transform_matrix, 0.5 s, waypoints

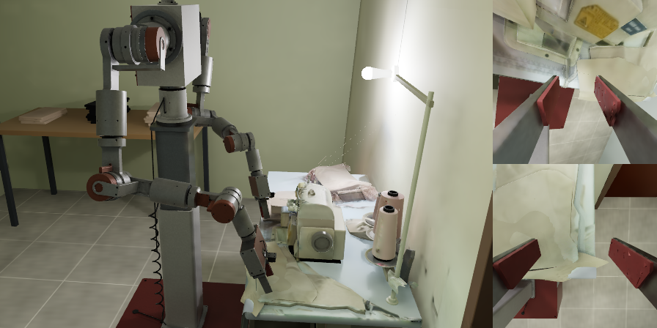R 388 -449 87, 38 1 -93, 1 -100 0, 80. L 353 -40 108, 23 -28 -93, 27 -90 34, 40. Base. Camera 441 -1639 903, -9 93 -34, 99 10 0
right matrix: 0.926 0.010 0.377 0.388 0.008 -1.000 0.006 -0.449 0.377 -0.002 -0.926 0.087; gripper: 0.080
left matrix: 0.935 0.267 0.235 0.353 0.327 -0.903 -0.278 -0.040 0.138 0.337 -0.931 0.108; gripper: 0.040
base: 0.000 0.000 0.000

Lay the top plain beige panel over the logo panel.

right matrix: 0.926 0.009 0.377 0.388 0.007 -1.000 0.005 -0.449 0.377 -0.002 -0.926 0.087
left matrix: 0.921 0.325 0.217 0.355 0.377 -0.883 -0.280 -0.085 0.101 0.340 -0.935 0.075
